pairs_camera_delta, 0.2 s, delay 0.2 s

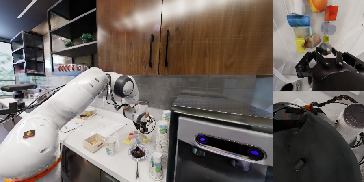R 73 397 962, 5 87 49, -37 -44 82, 58. Camera 558, 2 -99 -10

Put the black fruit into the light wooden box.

position x=-37 y=-101 z=-27 rotation rx=-3.1 ry=-3.4 rz=+0.1 grip=-40
